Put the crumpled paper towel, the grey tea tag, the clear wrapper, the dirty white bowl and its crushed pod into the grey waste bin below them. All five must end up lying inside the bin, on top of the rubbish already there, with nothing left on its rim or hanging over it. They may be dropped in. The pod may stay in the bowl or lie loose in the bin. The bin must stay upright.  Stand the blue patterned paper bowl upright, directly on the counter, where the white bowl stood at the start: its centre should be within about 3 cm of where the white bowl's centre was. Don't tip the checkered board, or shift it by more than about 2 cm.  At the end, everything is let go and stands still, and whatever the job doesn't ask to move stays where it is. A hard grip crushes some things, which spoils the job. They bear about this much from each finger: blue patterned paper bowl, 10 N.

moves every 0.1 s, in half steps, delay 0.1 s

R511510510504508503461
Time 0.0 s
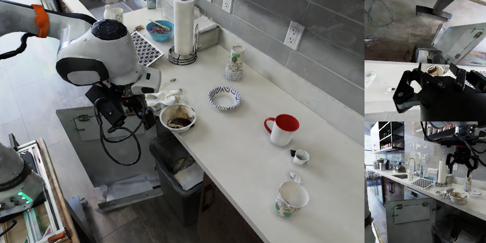C548 R471653388506598517434491574088e352560356

R520522519507518507461
R539542538513532512464
R560556550516544514474
R581570561520556517483
R592578569521562521493
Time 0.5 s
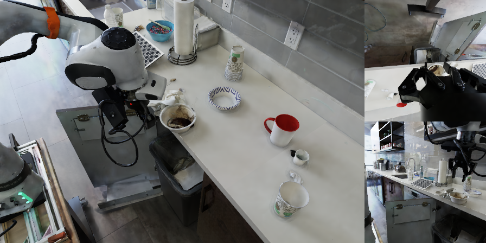C548 R473658393503597523446483582053e358560359

R599584572523566521500
R603584574523568523500
R598578568521564521500
R592572563520558519500
R578556551514548514500
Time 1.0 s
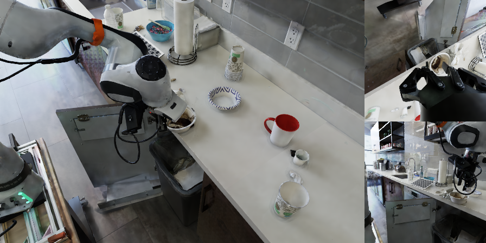C548 R487673406501593537485464592050e377563370

R565542541511538512500
R547522528507526507500
R532506518504516503500
R520496513502510500500
R515492510502506498500
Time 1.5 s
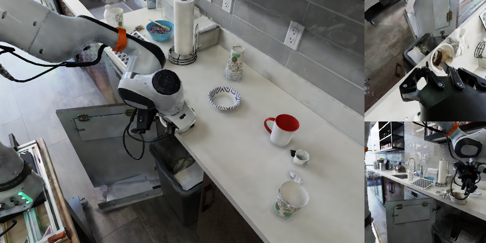C548 R495680411501591541504459591050e387567376

R511492510502506498500
R509494509
R507496507
R505498505
R504500503
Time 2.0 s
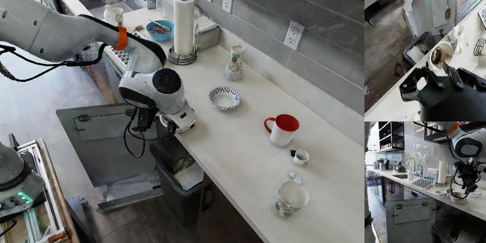C548 R496680412502591542506458591050e388567376

hold
hold
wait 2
R497526506
R496550514
R493576523
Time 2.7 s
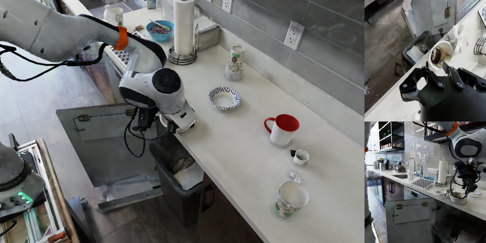C548 R497680412503591542507458590050e388567377

R492594529
R491580523
R493570521
R497558520
R498534514
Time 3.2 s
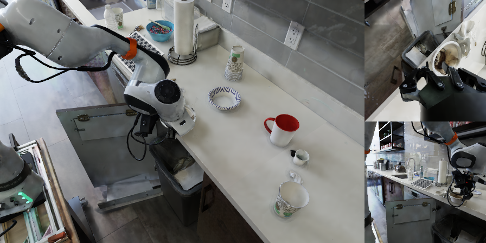C548 R496694417503591542509458591050e394571382

R499518508
R500504502503496496460
R502498500503496496460
R500496500503496496460
R498496500500496498463
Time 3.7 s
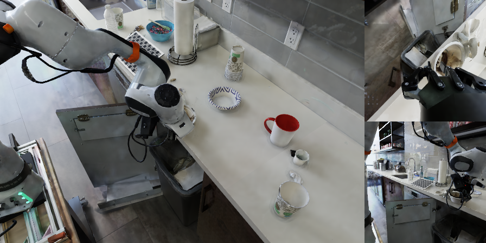C548 R496698419503591542508458590037e396573383

R498498500500498500472
R498498500500498500481
R498498500500500500491
R494500497500500500495
R493504495500500502495
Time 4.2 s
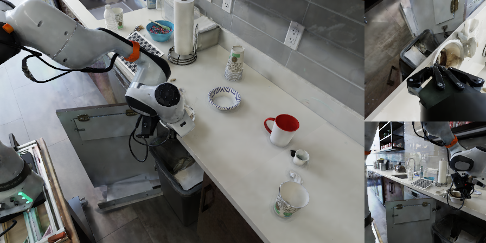C548 R497697419504591542506458590005e396573383

R493504495500500502495
R493504495
R493504495
R493504495
R493504495
R493504495
R492504497
R498496484
R502486470
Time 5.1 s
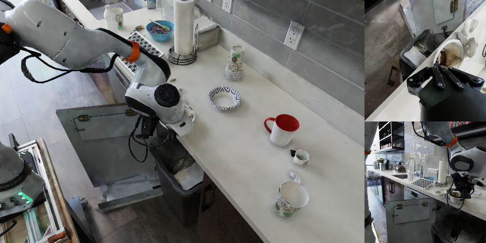C548 R496697419504590542507457590005e396572383

R506480456
R509474451
R510472455
R509468465
R509468479
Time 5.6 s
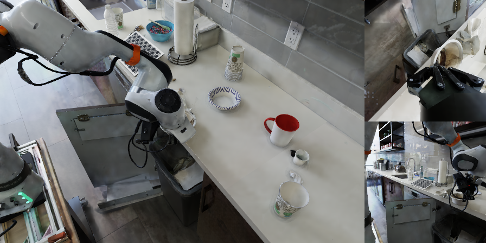C548 R497696412504591542508458590004e396572381

R508466487
R510466489
R510466489
R512466487
R512466487
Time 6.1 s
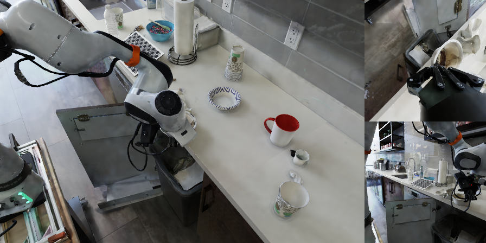C548 R498695408504591542508458590004e395571380

R511468491
R510470497
R510472501
R510474503
R510478503
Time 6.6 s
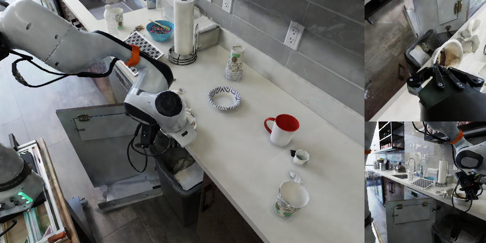C548 R498693406503591542507458590004e395571379

R508486503
R504494503
hold
R500504502
R500504502
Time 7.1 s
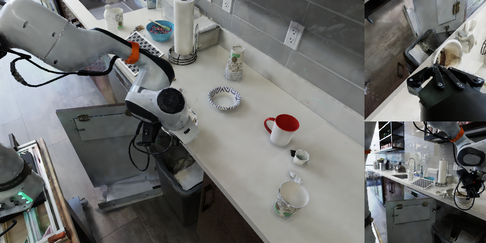C548 R499690406503590543506457590004e394571378

R500504502
R500504500
R500504500
R500504498
R500504498
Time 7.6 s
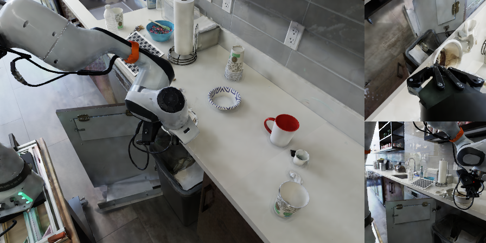C548 R499690407503591542507458590004e394571379

R500504498
R500504498
R500504500
R500504500
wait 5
R482498485495502495496
R460496470489506492496
R421492445478512485496
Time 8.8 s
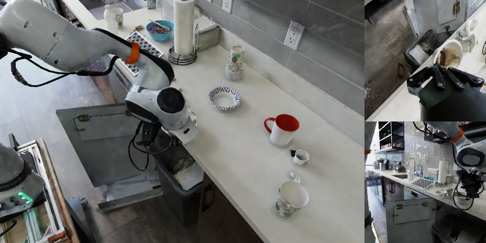C548 R499691406503591541507459591004e393570378

R383484428472516480496
R351494422467520475496
R329506419465522473496
R341554438469522478496
R360596459474520482496
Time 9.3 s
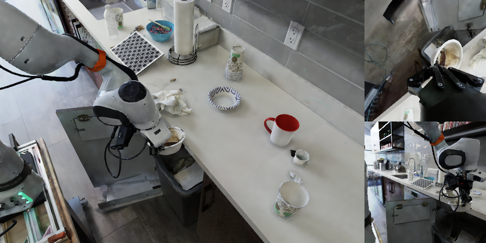C548 R482695390517597516514481597004e380564373

R403636487481516489496
R443664502482514496496
R477682507484514500496
R499696508482514502496
R520704513484512500496
